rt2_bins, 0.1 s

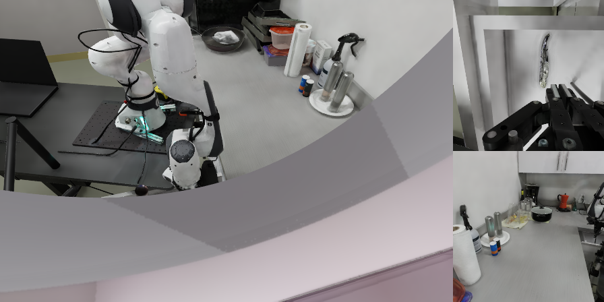R 261 -351 -35, -3 1 -100, 36 -93 -2, 7. Camera 440 -747 795, -7 63 -77, 99 11 0

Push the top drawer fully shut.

0 128 131 132 129 128 136 255
